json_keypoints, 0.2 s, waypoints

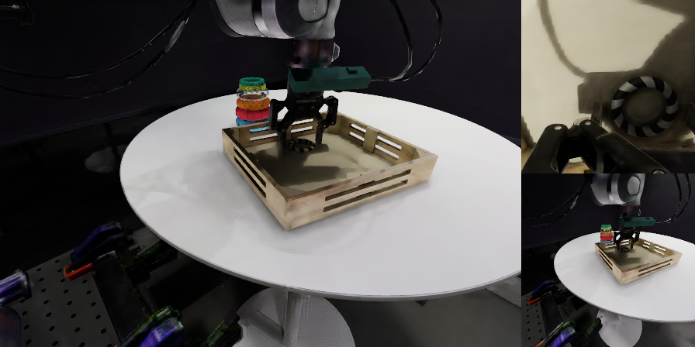R 607 23 11, 0 0 -100, -87 49 0, 81. Camera 177 -329 267, 56 64 -52, 75 -66 -1
{"arm": {"points": [607.3, 23.2, 131.0, 651.1, -1.6, 11.0, 563.4, 48.4, 11.1]}}

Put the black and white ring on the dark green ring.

{"arm": {"points": [607.9, 22.7, 130.9, 633.7, 7.9, 10.7, 580.7, 38.4, 11.1]}}
